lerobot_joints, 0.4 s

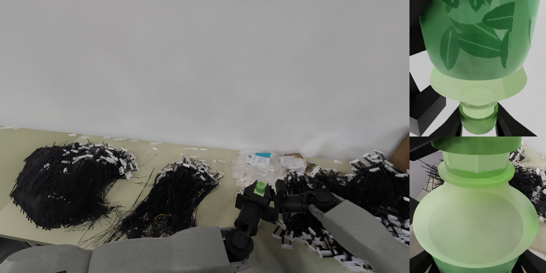R joints -20 -43 37 87 -33 1 57, 566 -114 114, 14 96 -26, 99 -14 1, 62. L joints 48 31 -87 -107 -132 8 50, 565 -117 218, 89 -45 2, 45 89 2, 31. Torso joints -310. Base. Camera 153 59 729, 79 0 -61, 1 -100 0
{"right_j1.pos": -20.2, "right_j2.pos": -43.3, "right_j3.pos": 36.9, "right_j4.pos": 87.0, "right_j5.pos": -33.3, "right_j6.pos": 1.1, "right_j7.pos": 56.8, "right_grip.pos": 69, "left_j1.pos": 47.5, "left_j2.pos": 31.3, "left_j3.pos": -86.6, "left_j4.pos": -106.7, "left_j5.pos": -132.1, "left_j6.pos": 7.6, "left_j7.pos": 50.2, "left_grip.pos": 34, "t1.pos": -310.0, "forward.pos": 0.0, "left.pos": 0.0, "turn_left.pos": 0.0}

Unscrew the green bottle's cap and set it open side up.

{"right_j1.pos": -17.6, "right_j2.pos": -44.2, "right_j3.pos": 35.7, "right_j4.pos": 89.9, "right_j5.pos": -33.8, "right_j6.pos": -0.2, "right_j7.pos": 52.2, "right_grip.pos": 24, "left_j1.pos": 48.9, "left_j2.pos": 24.5, "left_j3.pos": -89.3, "left_j4.pos": -105.1, "left_j5.pos": -131.9, "left_j6.pos": 5.6, "left_j7.pos": 71.8, "left_grip.pos": 0, "t1.pos": -310.0, "forward.pos": 0.0, "left.pos": 0.0, "turn_left.pos": 0.0}
